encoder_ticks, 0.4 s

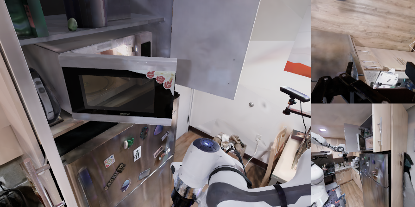R joints 12 -29 10 -143 15 126 11, 402 197 -198, 16 20 -97, -4 98 20, 88. Camera 252 540 512, 46 -72 -52, -84 -54 0
2180,1720,2164,420,2219,3477,2175,88

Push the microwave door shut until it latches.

2159,1642,2171,419,2175,3487,2196,44
